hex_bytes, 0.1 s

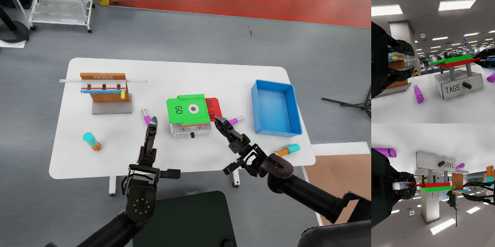R 253 734 355, -65 -1 76, 0 -100 -2, 8. L -14 696 310, 9 3 100, -17 99 -1, 35. Camera 850, 15 91 40, 99 -16 0

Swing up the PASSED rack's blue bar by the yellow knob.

81580080A800800800FFF7A37F28157F37EA8499F1
